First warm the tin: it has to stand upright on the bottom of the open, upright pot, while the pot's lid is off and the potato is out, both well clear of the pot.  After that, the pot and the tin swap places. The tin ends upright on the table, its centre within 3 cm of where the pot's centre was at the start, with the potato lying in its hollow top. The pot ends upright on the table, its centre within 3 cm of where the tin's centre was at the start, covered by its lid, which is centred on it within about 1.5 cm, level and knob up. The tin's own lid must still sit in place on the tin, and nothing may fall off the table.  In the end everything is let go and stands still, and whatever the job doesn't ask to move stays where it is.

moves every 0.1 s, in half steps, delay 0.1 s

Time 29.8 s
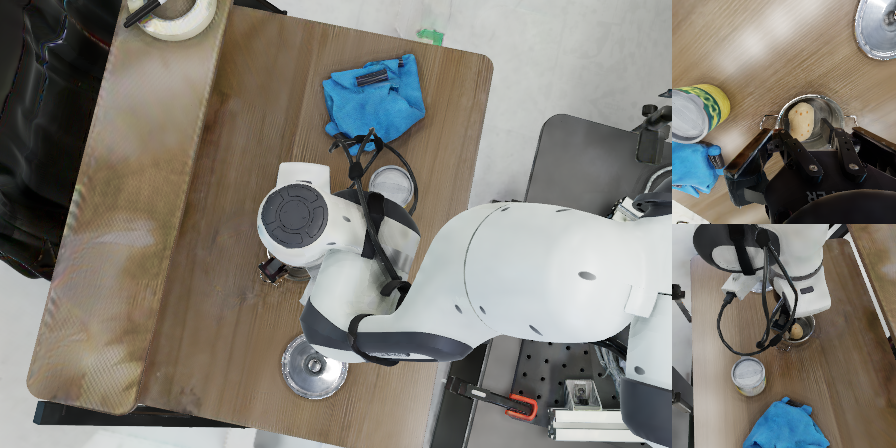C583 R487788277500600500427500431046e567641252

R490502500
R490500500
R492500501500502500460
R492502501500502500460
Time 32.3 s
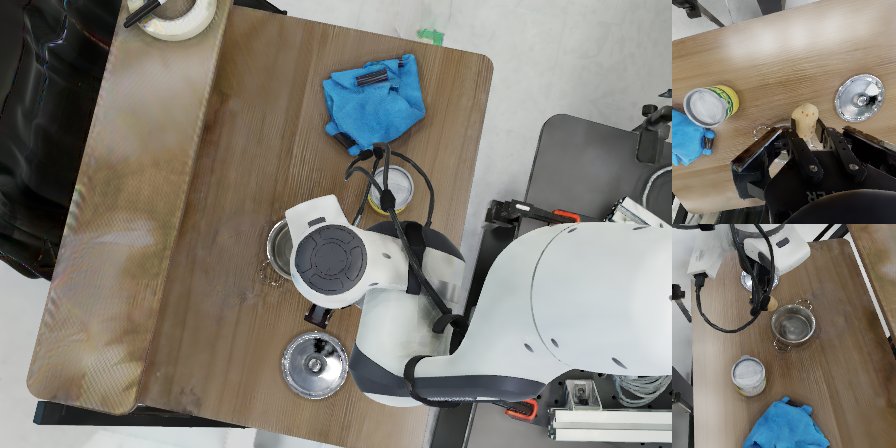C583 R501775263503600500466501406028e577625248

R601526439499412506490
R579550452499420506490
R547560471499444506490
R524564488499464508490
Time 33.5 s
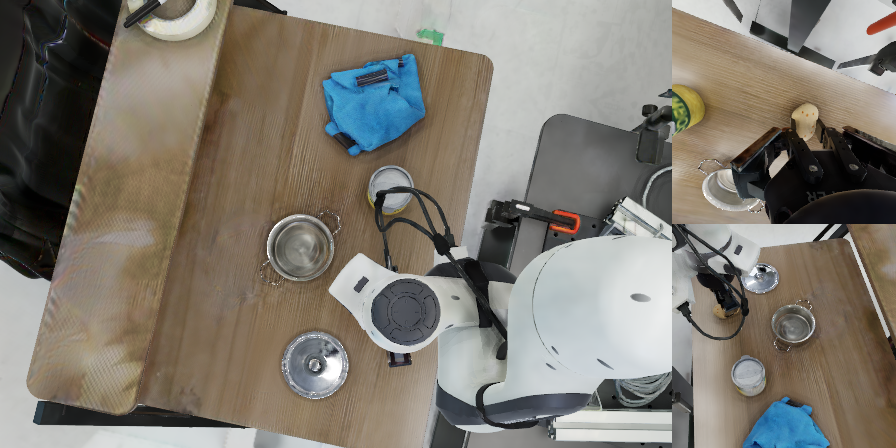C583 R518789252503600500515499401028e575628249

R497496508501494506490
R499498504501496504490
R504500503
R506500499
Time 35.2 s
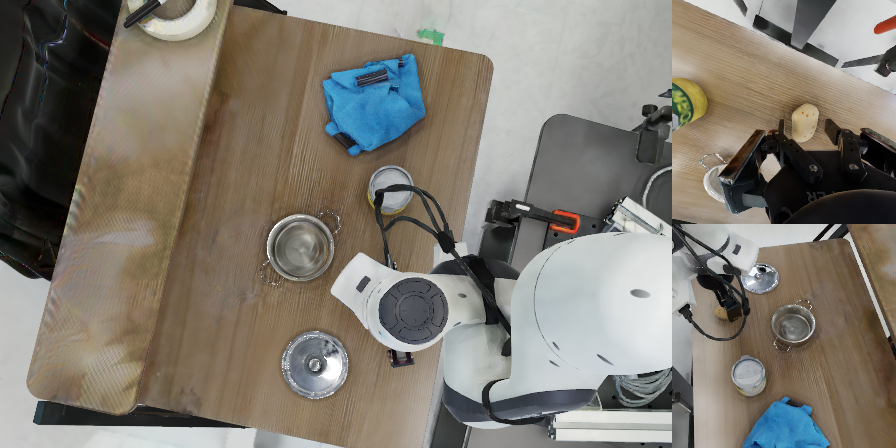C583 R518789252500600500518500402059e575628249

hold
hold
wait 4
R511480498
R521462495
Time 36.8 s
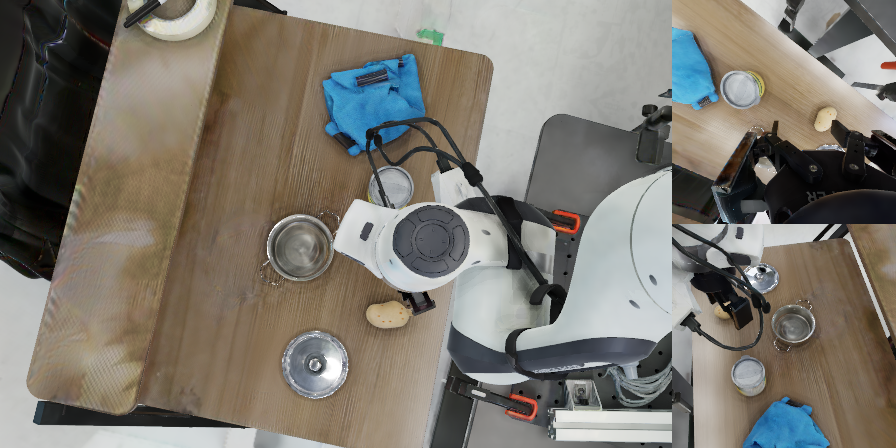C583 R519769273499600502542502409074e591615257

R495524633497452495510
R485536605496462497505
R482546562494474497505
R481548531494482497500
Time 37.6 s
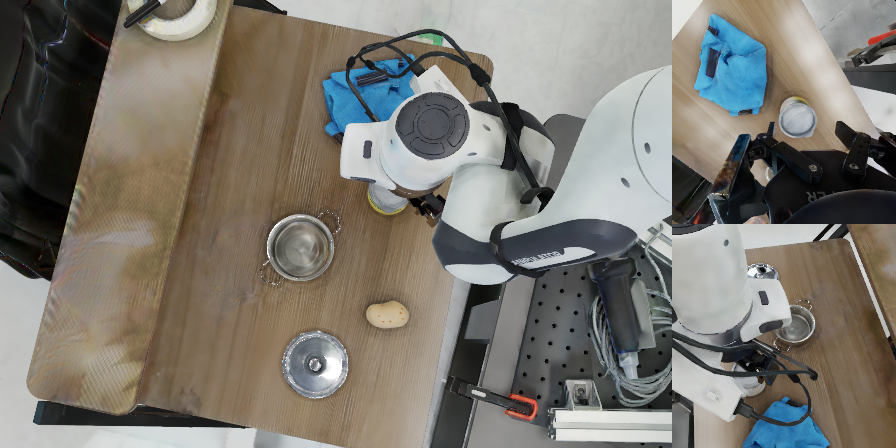C583 R521774298499600501565501424084e592621271

R488510502
R488512500
R490512500
R494510501
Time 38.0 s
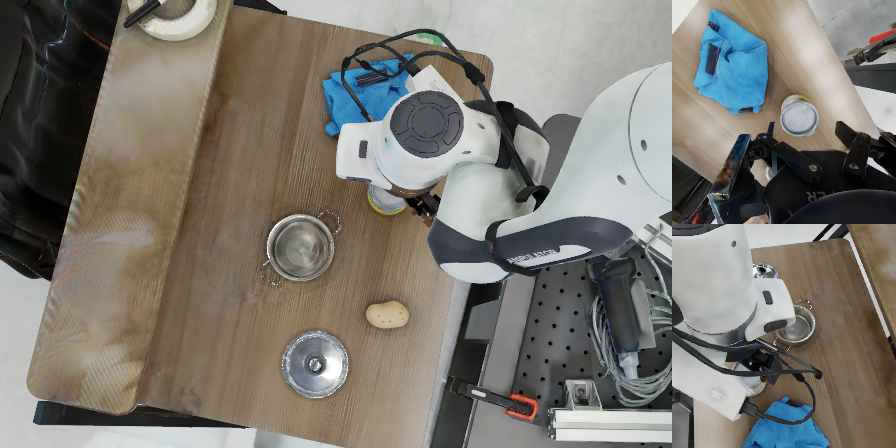C583 R520774298500600500566501425084e591622271

R496508501
hold
hold
R502496498
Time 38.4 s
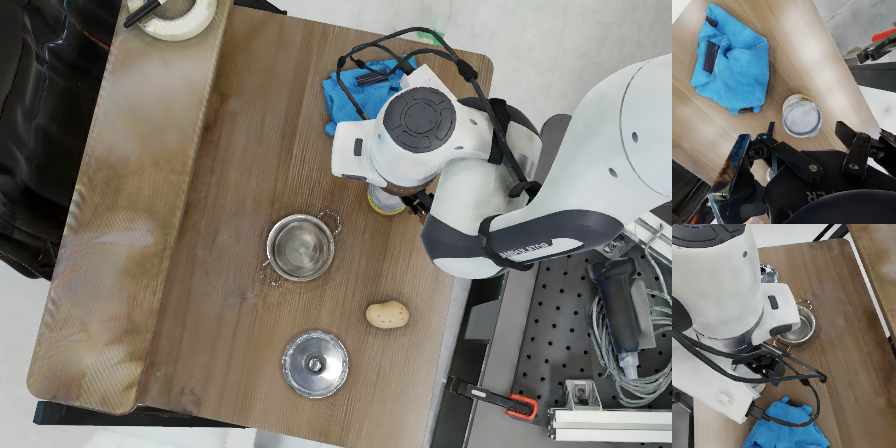C583 R519775298500600499566499425084e590623273

R502496498
R502496498
R502496498
R502496500
R504496499
R504496501
R504496501
R504496499
R504496499
R504496499
R504496499
R504498499
R504498499
hold
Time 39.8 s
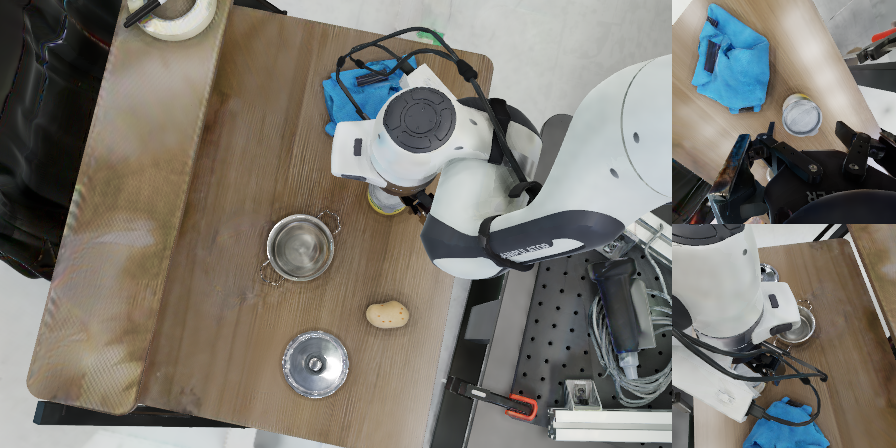C583 R519775298500600500566500425084e591623273

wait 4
R493516505
R487532508
R487550508
R487564508
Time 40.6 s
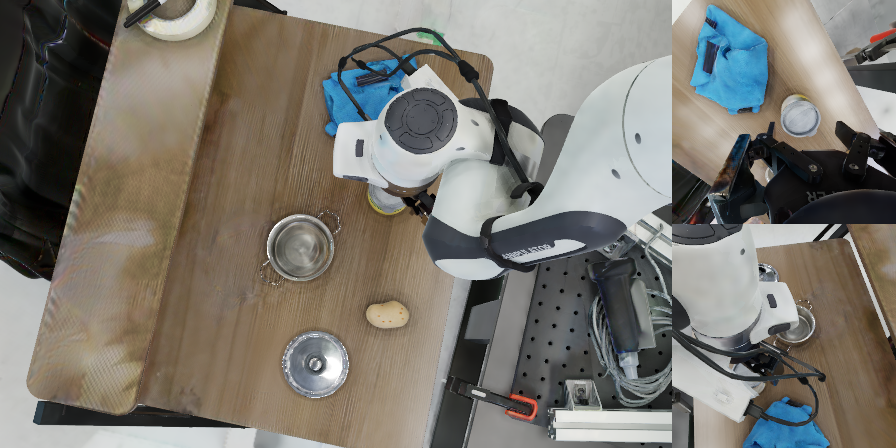C583 R520775298501600499566499425084e590623273

R487564506
R485560504
R483544505
R481530507503502505500
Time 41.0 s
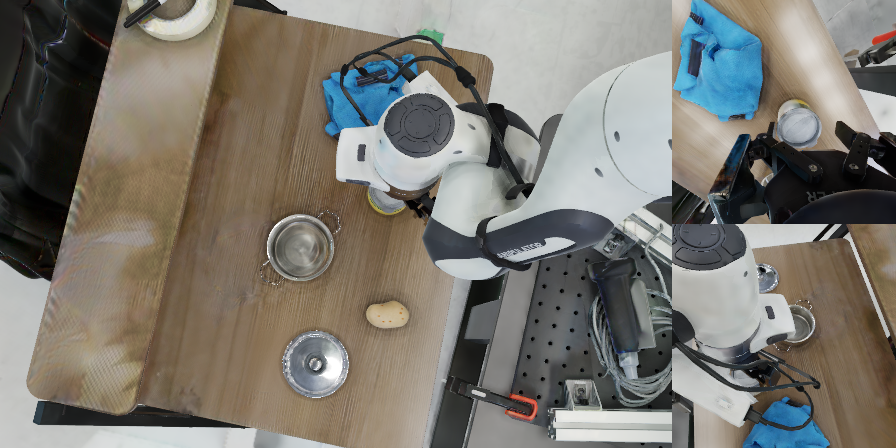C583 R521782297502600499567497425084e588626274

R478520509503502505500
R476516508503502505500
R479516507503502505500
R479516507503502505500
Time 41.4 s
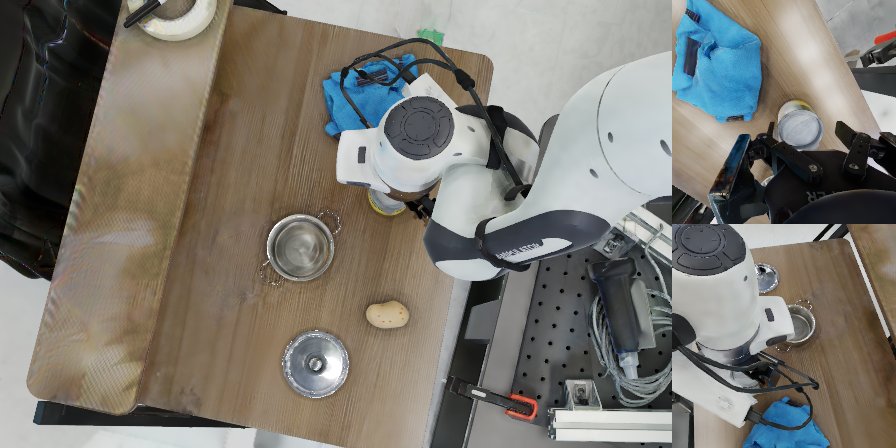C583 R521783297502600499567498426084e587627274

R483518505501504504460
R487514504502502502460
R493510503500502502460
R498504502500500500460
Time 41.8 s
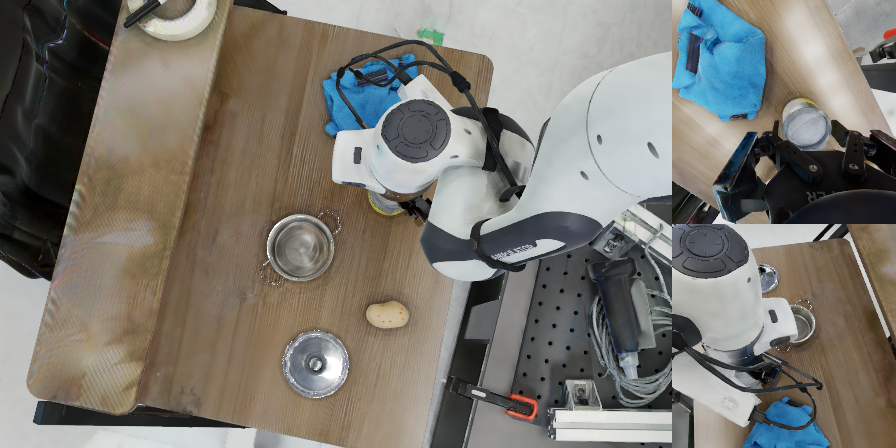C583 R519785298500600500566500425069e586629275

R500500500500500500460
R502500498500500500460
R502500498500500500460
hold
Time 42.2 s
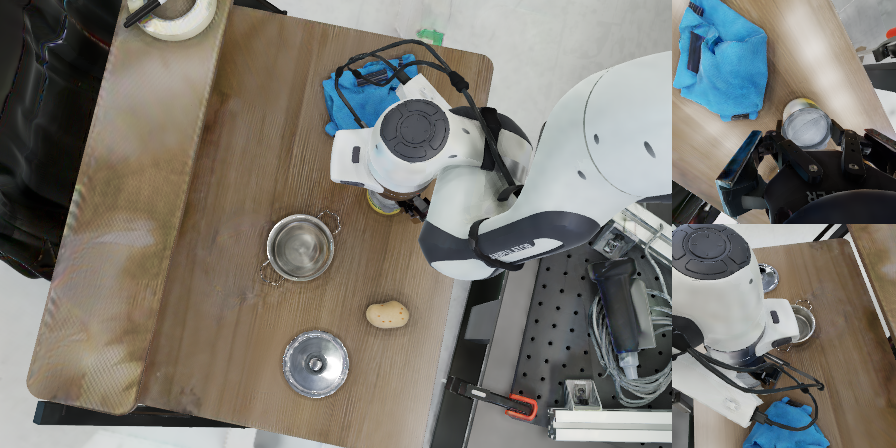C583 R519785298500600500566500425065e586629275

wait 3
R511484494
R522468489
R511436482
R502404476
R454394460
R416398444
R385426421
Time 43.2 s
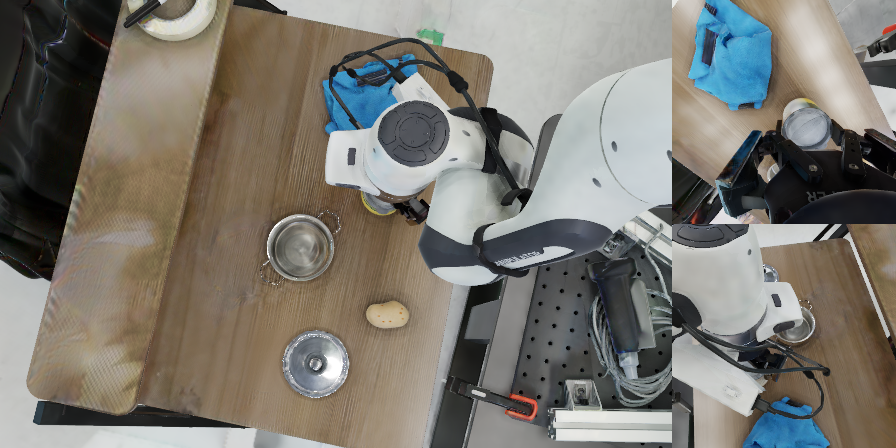C583 R515777296498600502567502425065e587626272

R365454407497502495490
R371480406495502495490
R382500414493504495490
R407516438493504495490
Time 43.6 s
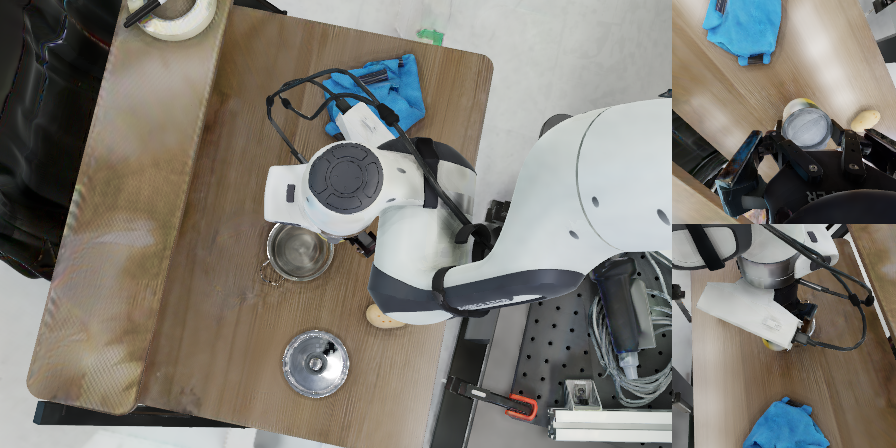C583 R497769284498600503567504426065e583626265

R428524458493504495490
R455526476492504497490
R474522488492504497490
R489512494495504495490
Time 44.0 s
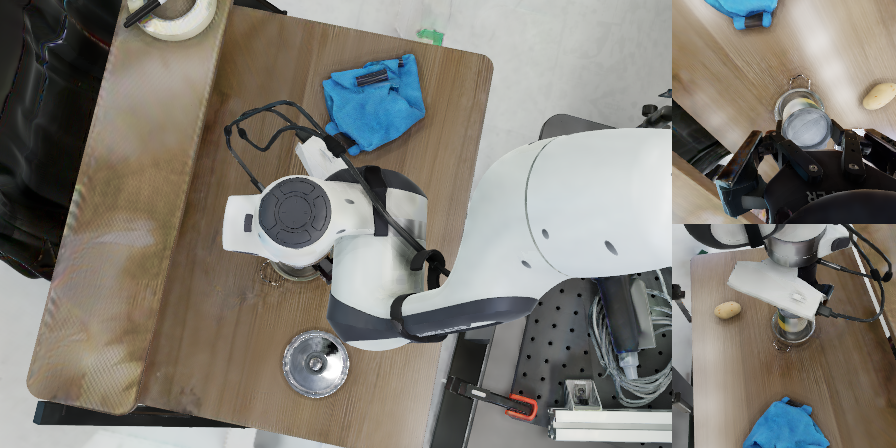C583 R486773277498600503567503426065e577632263

R493500495495504495490
R495492495494502497490
R497488493494502497490
R499488494495502495490
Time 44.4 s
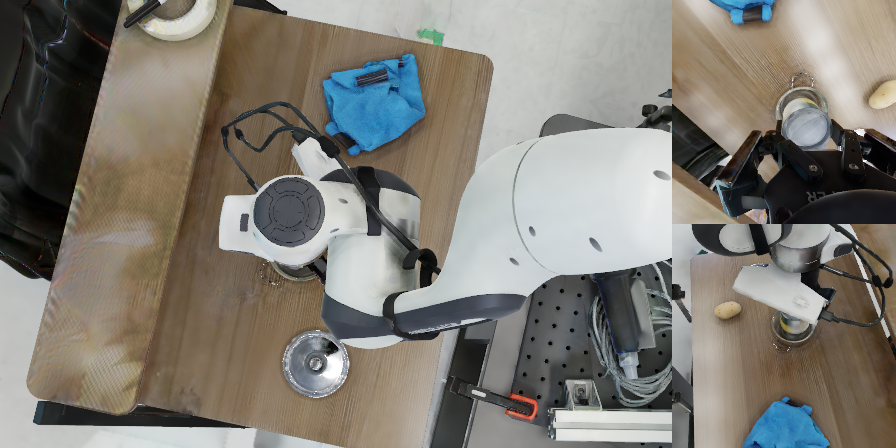C583 R485775277498600502567503425065e575634264

R501488494495502495490
R499490492
R499492492
R501494492
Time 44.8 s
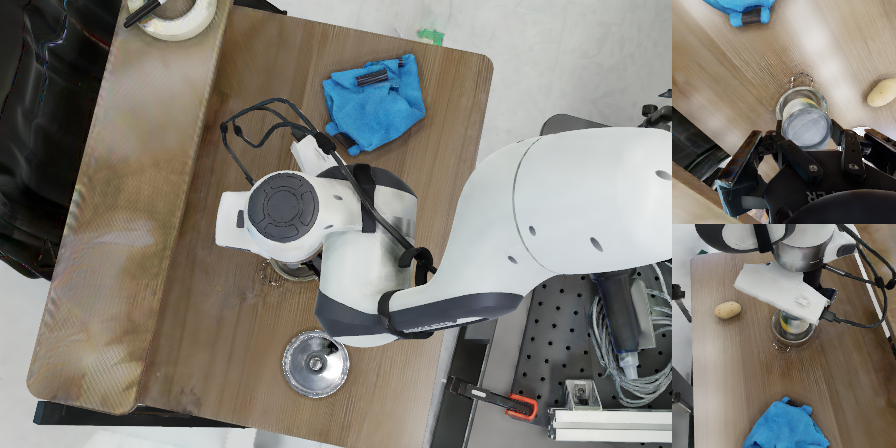C583 R485774277500600501565501424065e575634264

R503496494
R502498498
hold
hold
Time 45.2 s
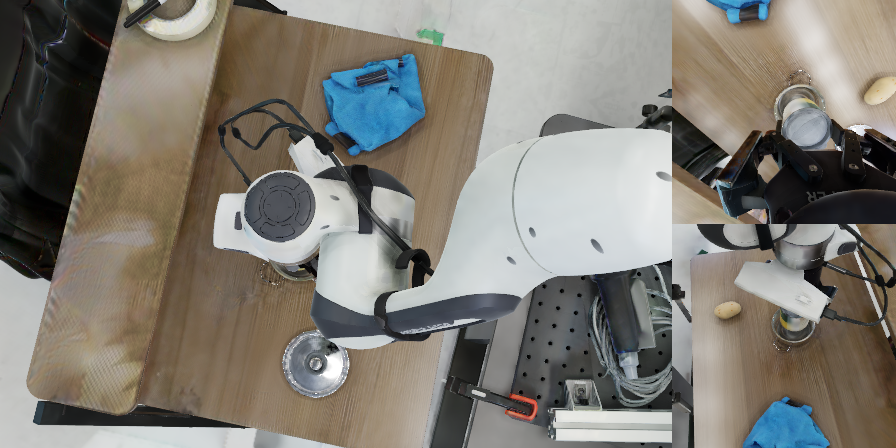C583 R485774276501600500566499425065e575634264

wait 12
R498516502
R495532507
R495550507
R493566507
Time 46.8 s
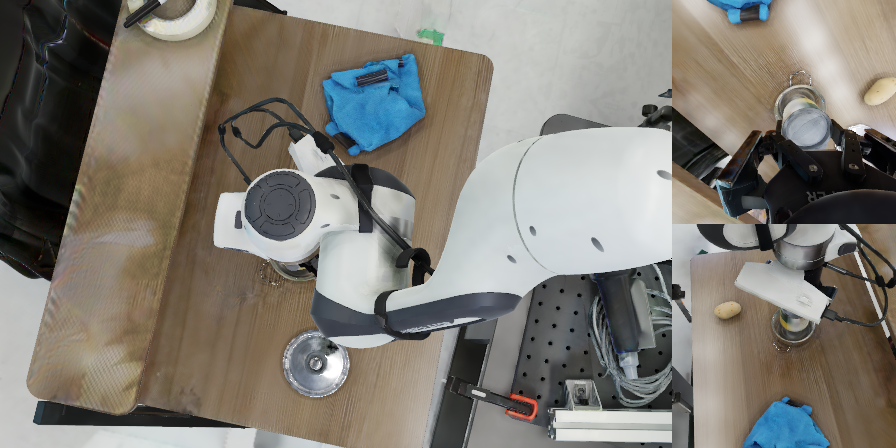C583 R485774277501600500566499425065e575635264

R493566505
R493560507
R488544510503500505490
R486530512505498507490
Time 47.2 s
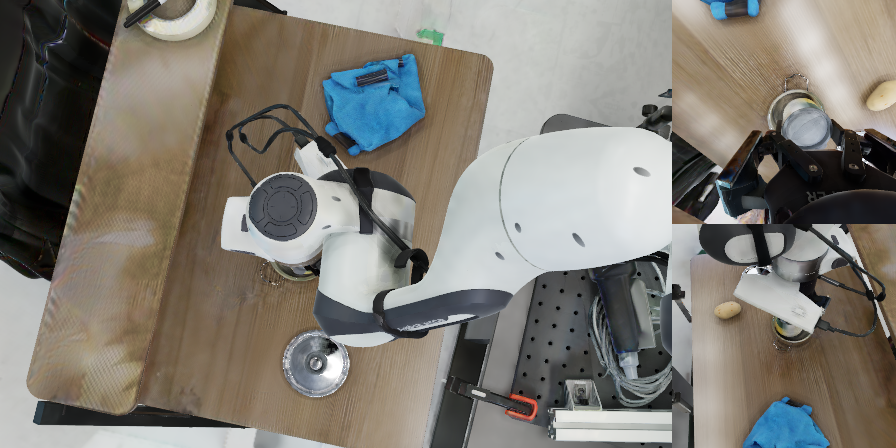C583 R487781276503600498565497425065e573638265

R482520513505498507490
R482516513505498505490
R484516512505498505490
R484516512505498505490
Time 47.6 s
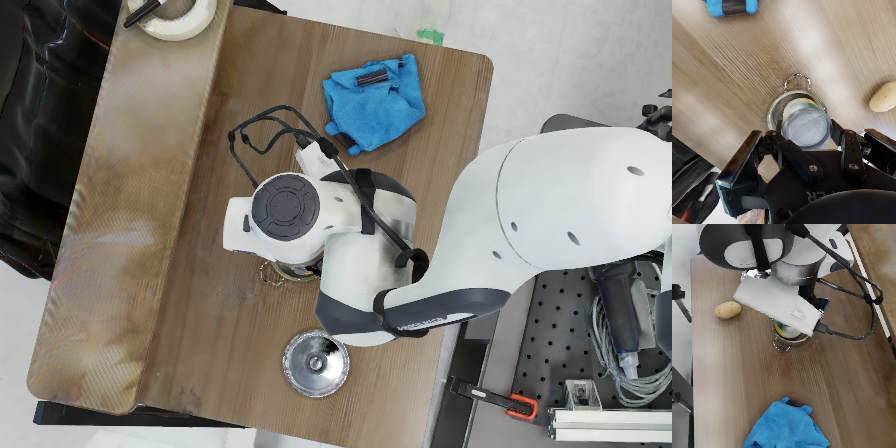C583 R487782276502600498566497425065e573639265

R486516510505498505490
R489514508
R493510503
R496504501
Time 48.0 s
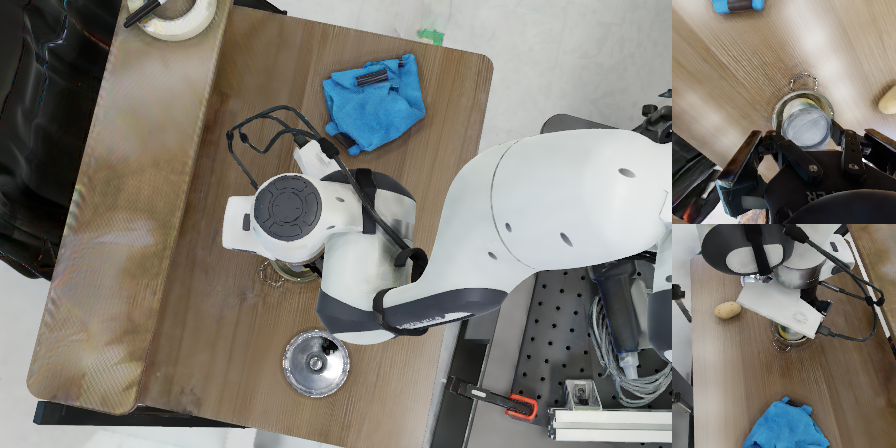C583 R486783277500600499566499425065e572640265

hold
hold
hold
hold
R502498500500504498520
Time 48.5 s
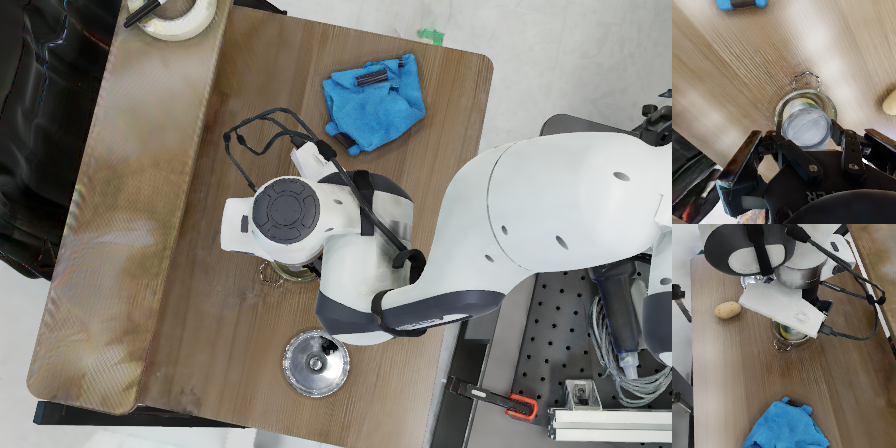C583 R485784277500600500567500426065e572641265

R502498500500502498520
R502498500500502500520
R502498498500500498513
R502498498500500498505
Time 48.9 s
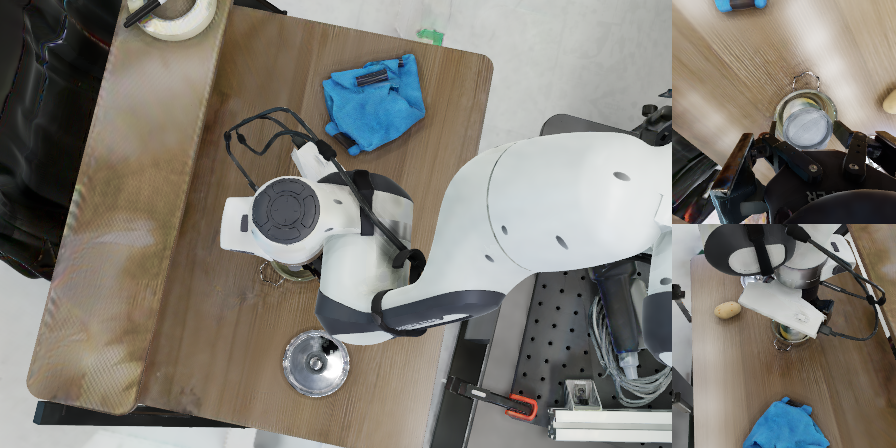C583 R485784277500600500566500425082e572641265

hold
hold
hold
hold
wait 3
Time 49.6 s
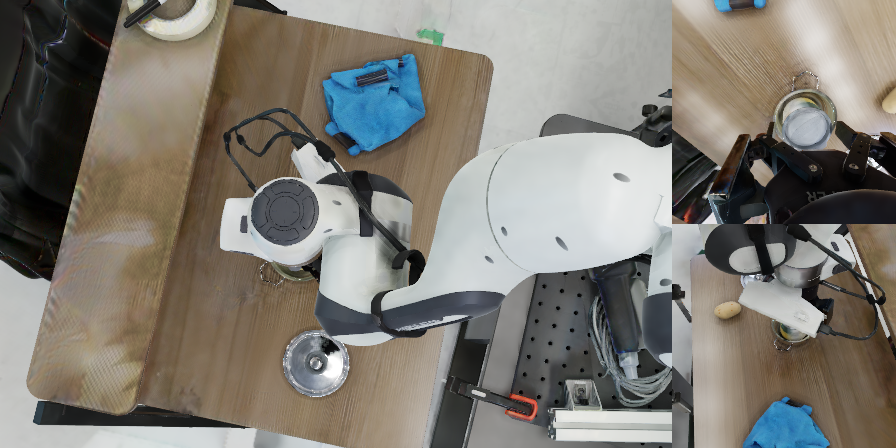C583 R485784277500600500566500425084e572641265

R512482498
R523468496
R521440493
R520418489
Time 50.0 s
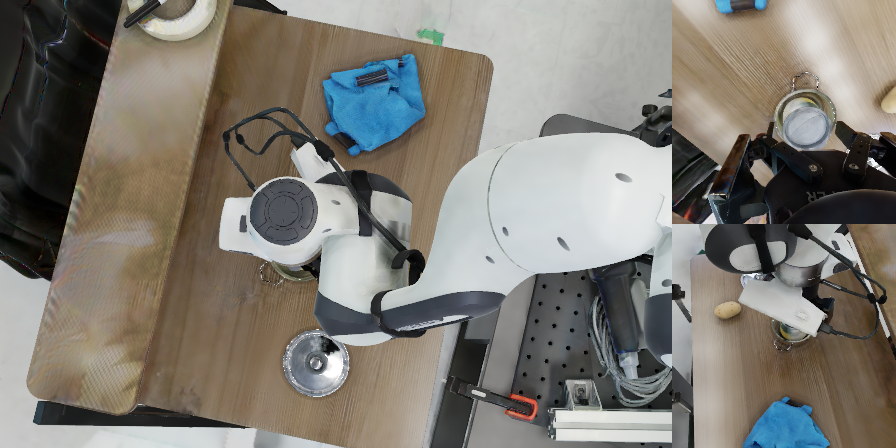C583 R485784277500600500566500425084e572640265

R484422471498500500491
R451434450498498500491
R440468433496498501488
R435498429496498501495
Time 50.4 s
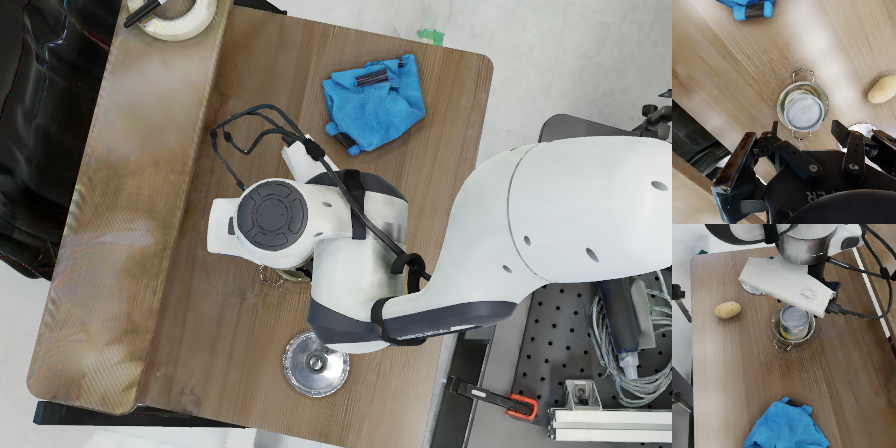C583 R482773275500600502567502426075e574635262

R452524446494500501494
R467540466494500501500
R480538485494502501500
R488528496494502501500
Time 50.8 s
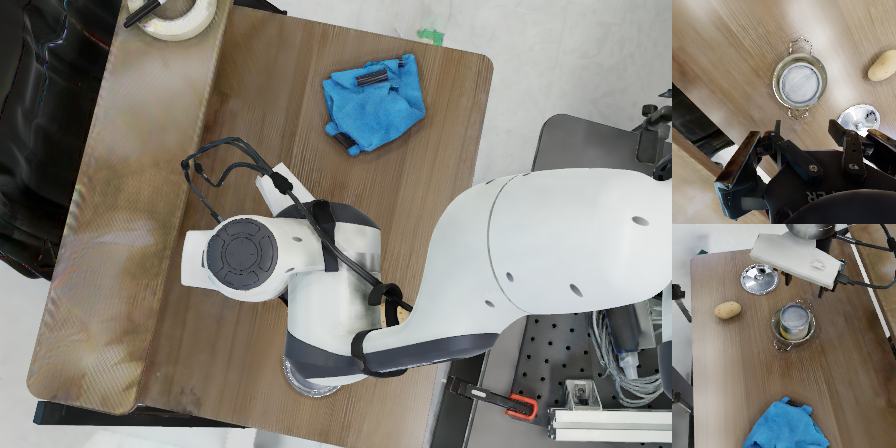C583 R476773267500600502568502427068e571637259

R490516498
R490508498
R492504499
R492504499
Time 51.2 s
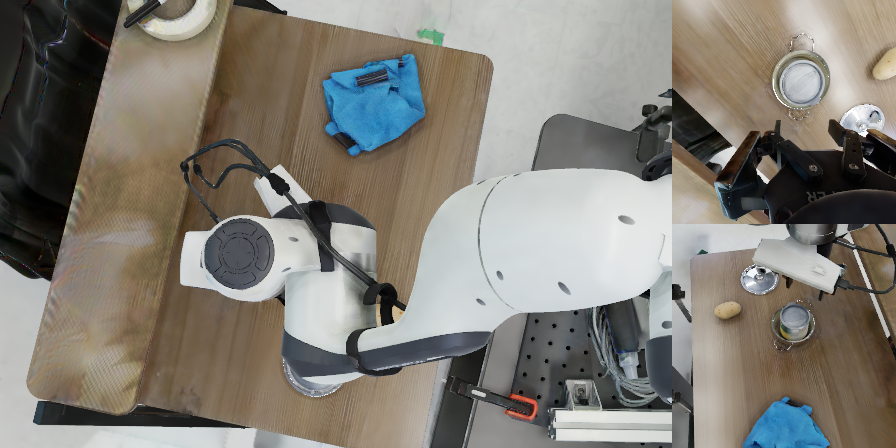C583 R475775267501600502568501426068e570640259

R494506497
R497506495
R497504493
R497502491
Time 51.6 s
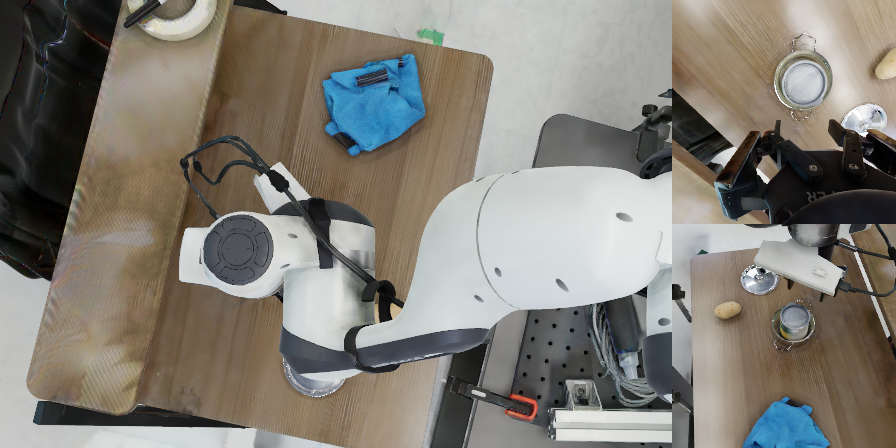C583 R475776268500600502567501426068e570640259

R497498493
R497498495
hold
hold
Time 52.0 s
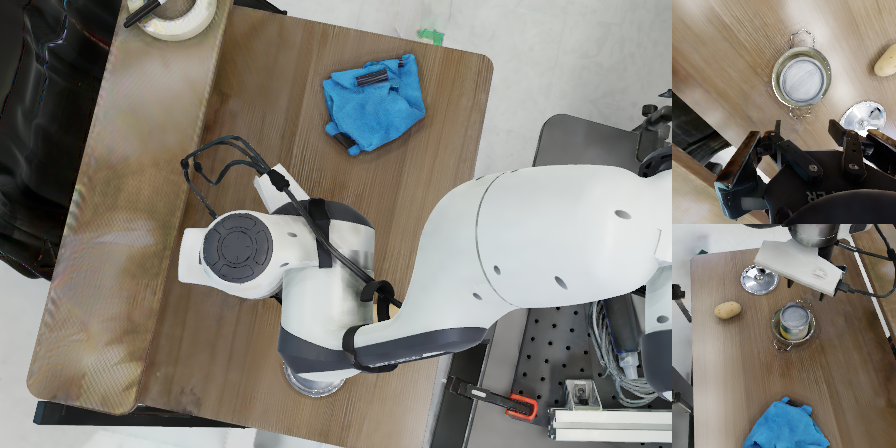C583 R474776267500600500567500425068e570641260

hold
hold
R496512501
R492526501
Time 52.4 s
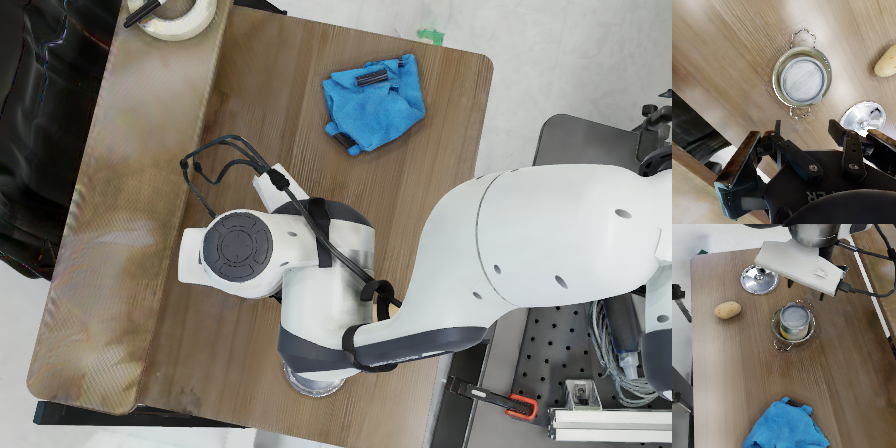C583 R474776267500600500567500426068e570641260

R491546503
R491562503
R493564503
R493560505
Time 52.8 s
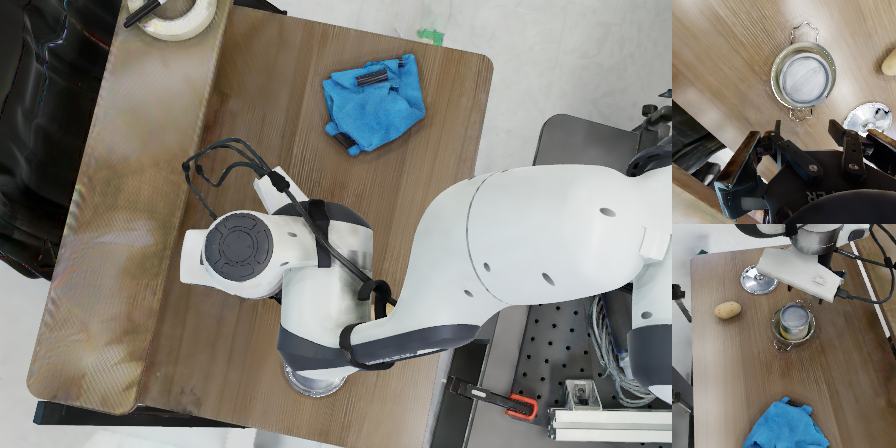C583 R474780267500600499567499426068e568643260

R499546508
R503532509
R502518511506498499500
R500508510506498499500
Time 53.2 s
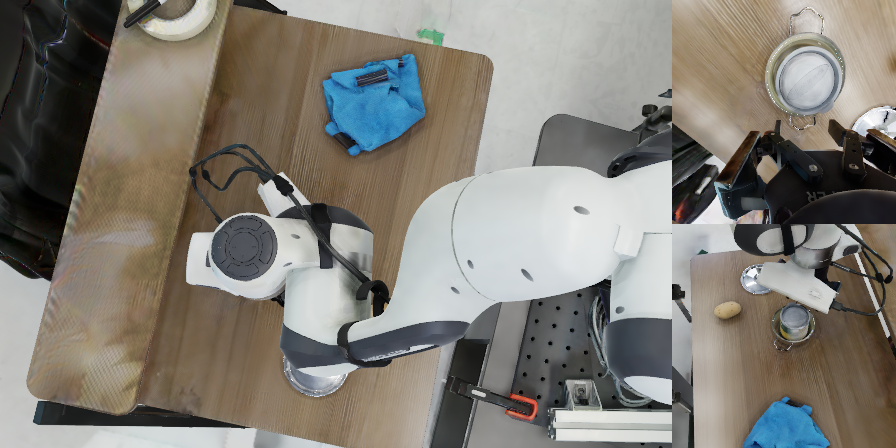C583 R475788266500600497567498426068e566649261

R498502510506498499500
R498500510506498499500
R500502510506498499500
R500502510506498499500
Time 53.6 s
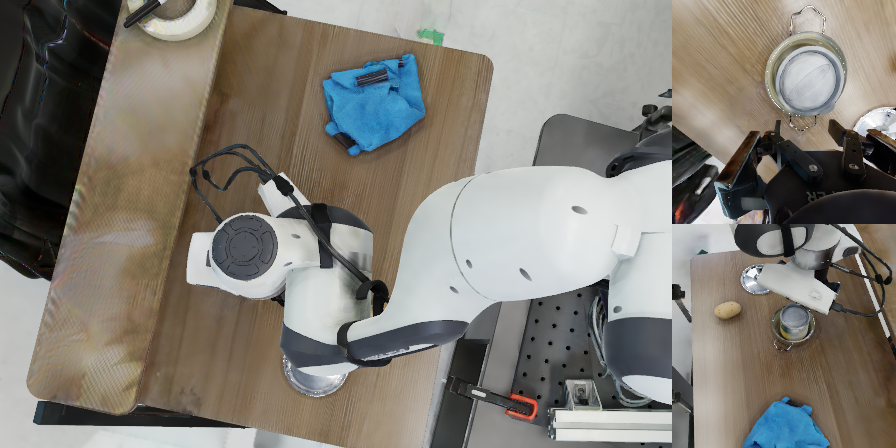C583 R474788266500600497567498426068e566649261

R501502508506498499460
R501502506506498499460
R501502504504500501460
R502500502502500500460
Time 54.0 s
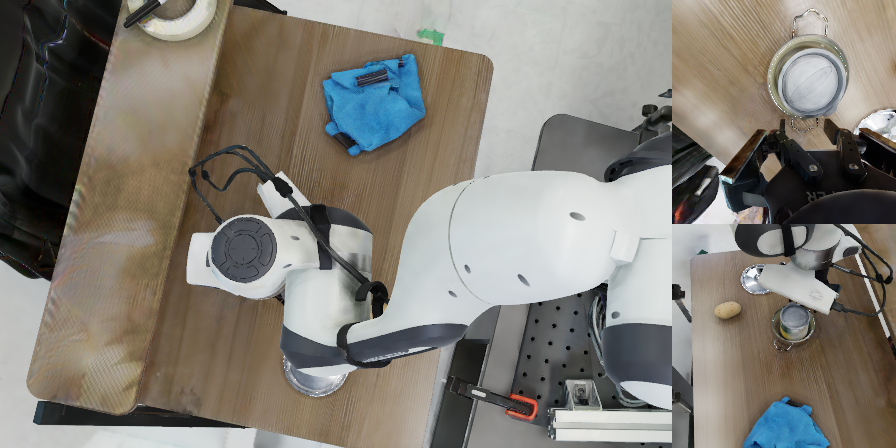C583 R474789267500600499567499426052e566649260

R499500504502500500460
R499500504502502500461
R500500502500502500463
R500500500500502500463
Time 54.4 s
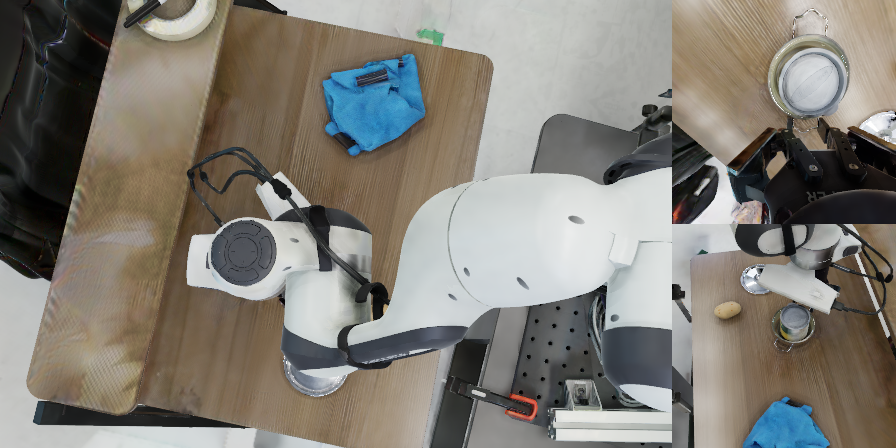C583 R475789267500600500568500427037e566649260

R500500500500502500463
hold
hold
hold
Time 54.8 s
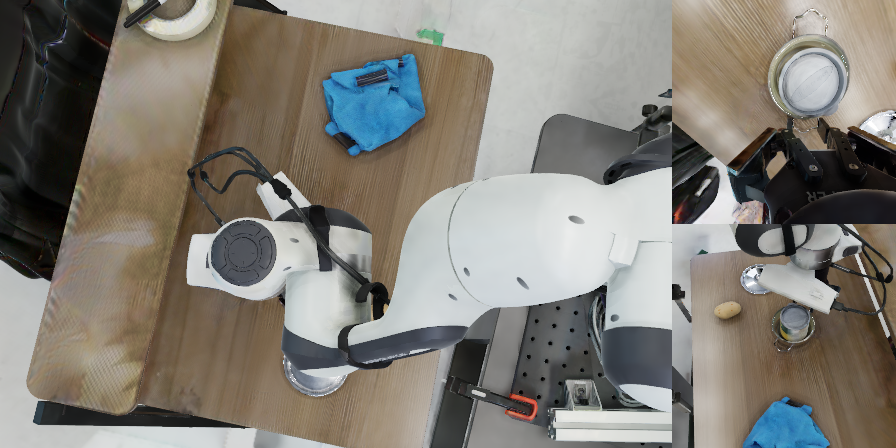C583 R475789267500600500568500426037e566649260

hold
R511484496
R521468493
R529448499
R536428504
R557426525
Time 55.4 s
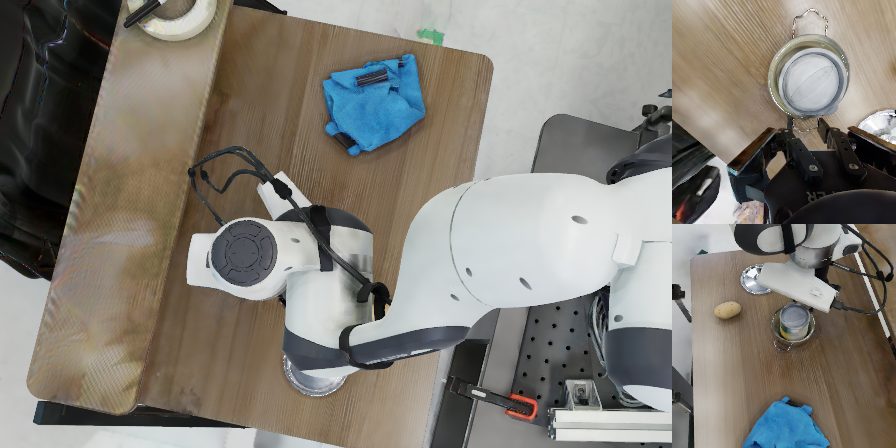C583 R475787267500600501567500426037e567647260

R576432545
R606450558
R627466565
R640480563
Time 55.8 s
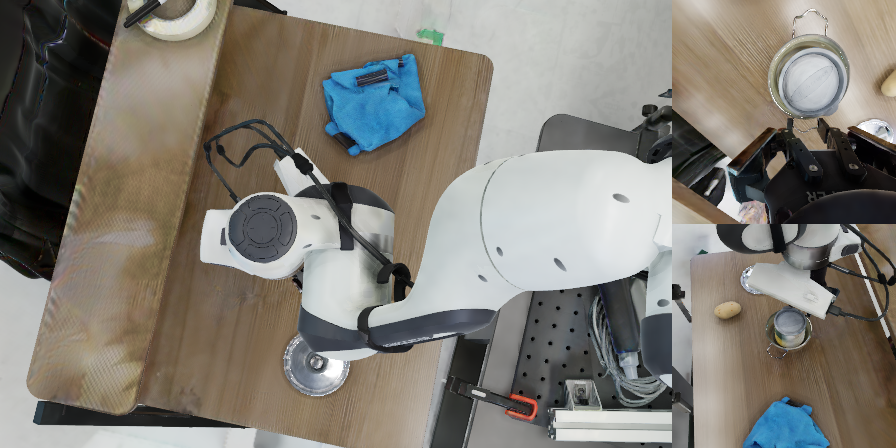C583 R482780275500600502566501425037e571640263

R646488560496494499490
R631504552498494500490
R615518543498494502490
R577528525498494502490
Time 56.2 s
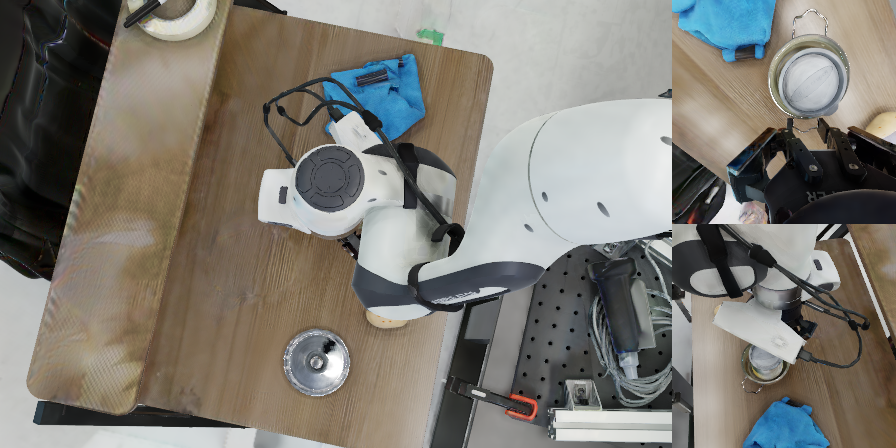C583 R497781285500600500565500424037e578634268

R547534510500494500490
R527528496500494500490
R518524491500494500490
R514514490
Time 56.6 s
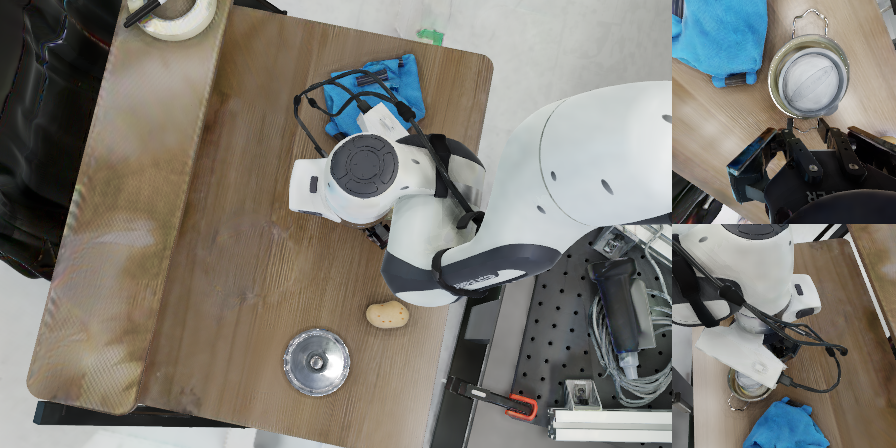C583 R506787289500600500565500424037e579634271

R513506496
R511498498
R510498500
R511498498
R511498498
R511498498
